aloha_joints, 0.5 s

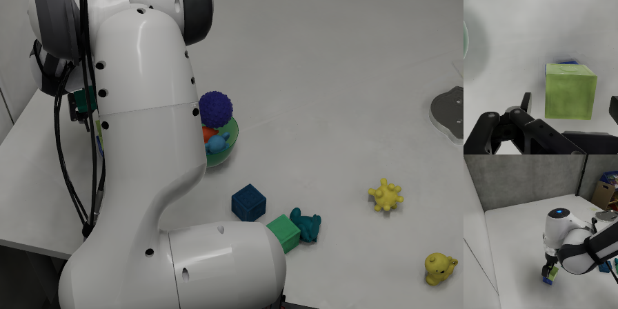R joints 24 44 8 -105 -10 147 8, 539 337 110, -1 0 -100, -52 86 0, 88. Camera -326 -140 1115, 63 14 -76, 22 -98 0
[0.421, 0.771, 0.137, -1.825, -0.180, 2.566, 0.144, 1.00]

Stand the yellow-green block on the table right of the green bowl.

[0.426, 0.815, 0.130, -1.806, -0.180, 2.592, 0.148, 1.00]
